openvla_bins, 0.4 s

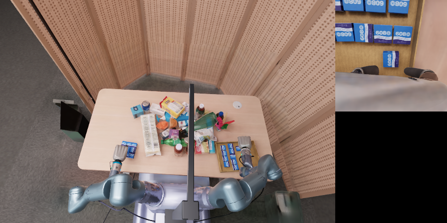R 519 244 1300, -1 51 86, -9 -86 50, 43, tips -28 92 115, -46 131 134, -46 75 91, -54 66 72, -70 68 55. L -300 290 1265, 3 32 95, 17 -93 31, 32, tips -4 93 118, 12 124 139, 18 75 88, 38 80 89, 57 85 83. Camera 1308, 1 -51 -86

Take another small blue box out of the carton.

128 139 148 128 128 128 127 128 128 128 128 128 128 128 128 128 128 128 128 128 128 128 128 136 142 128 128 128 30 128 128 128 128 128 128 128 128 128 128 128 128 128 128 128
